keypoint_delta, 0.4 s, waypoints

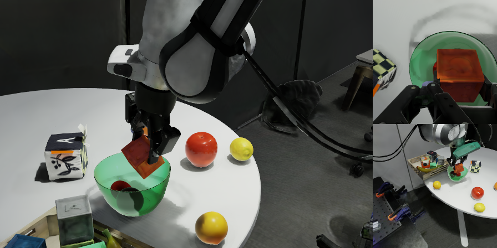R -80 447 778, -20 96 19, 62 27 -74, 52. Camera 576, 0 45 89, 100 0 0

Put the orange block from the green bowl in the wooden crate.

R496467474516511466457488518
